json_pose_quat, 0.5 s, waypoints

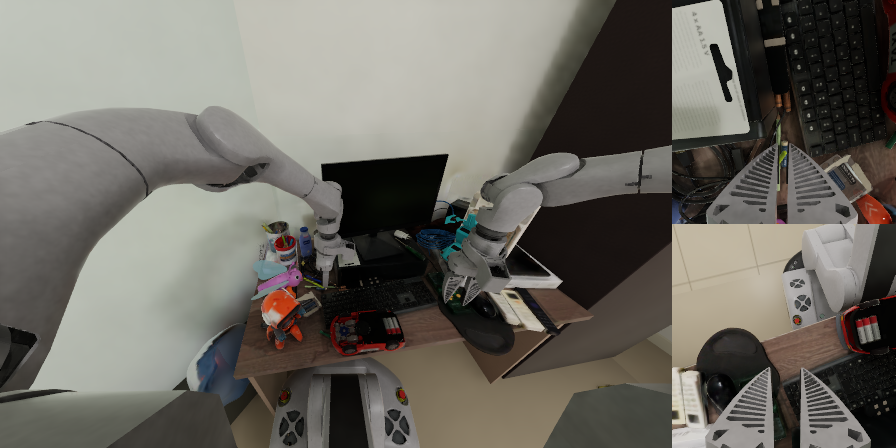R 230 -329 148, 0 0 -100, 20 98 0, 39. L 383 67 41, 1 7 -100, -100 3 0, 11. Base. Camera -117 25 645, 84 0 -54, -1 -100 -1
{"right": {"position": [0.230, -0.329, 0.148], "rotation": [0.001, -0.100, -0.995, 0.001], "gripper": 0.039}, "left": {"position": [0.383, 0.067, 0.041], "rotation": [0.027, -0.694, 0.719, 0.024], "gripper": 0.011}, "base": [0.000, 0.000, 0.000]}

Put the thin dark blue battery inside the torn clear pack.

{"right": {"position": [0.230, -0.329, 0.149], "gripper": 0.040}, "left": {"position": [0.382, 0.064, 0.032], "rotation": [0.026, -0.700, 0.713, 0.021]}}
